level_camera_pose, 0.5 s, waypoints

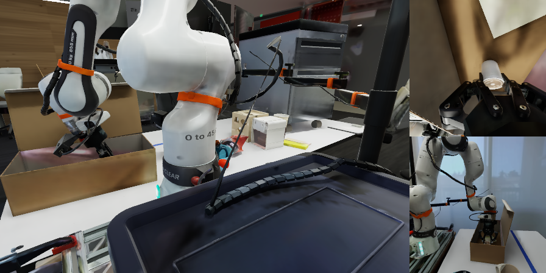R -314 336 685, 37 91 17, -46 3 89, 43. Camera 376, 0 31 95, 100 0 0
R421584421537591517454503589043

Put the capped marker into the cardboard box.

R420585422535592518455500589060
